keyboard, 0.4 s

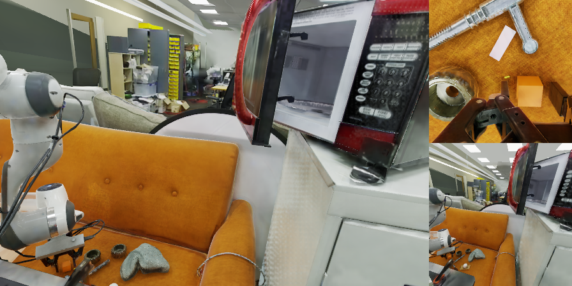R -504 772 654, 1 100 0, -87 1 -50, 50. Camera 794, 3 34 94, 100 -8 0

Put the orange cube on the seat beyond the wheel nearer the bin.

> x50
